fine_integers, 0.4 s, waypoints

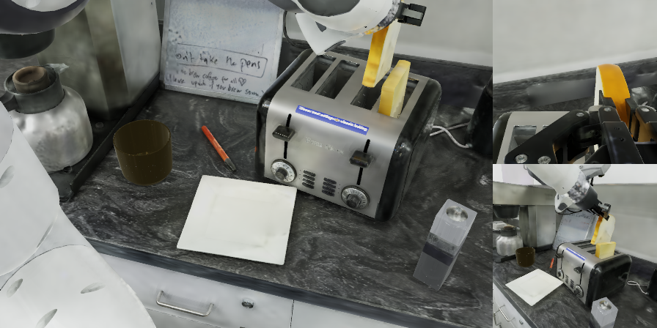R 579 -262 336, 86 -21 -47, -23 -97 0, 12. Camera -210 -244 700, 71 19 -68, 26 -96 0
57893,-26211,33603,25729,-3078,15530,1249

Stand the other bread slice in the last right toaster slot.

57927,-26169,29414,25729,-3097,15509,0
